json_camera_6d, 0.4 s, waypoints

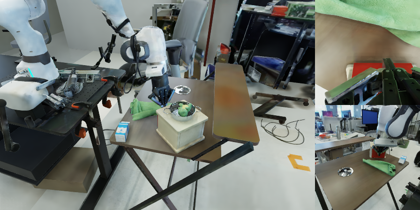R 29 19 866, 14 92 37, 83 -31 46, 0. Camera 574, 0 -82 -58
{"arm": {"position": [0.029, 0.019, 0.866], "rotation": [-0.533, -0.245, 0.810, 0.834, -0.310, 0.455], "gripper": 0.000}}

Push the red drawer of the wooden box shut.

{"arm": {"position": [0.038, 0.032, 0.859], "rotation": [-0.516, -0.255, 0.818, 0.845, -0.307, 0.437], "gripper": 0.000}}
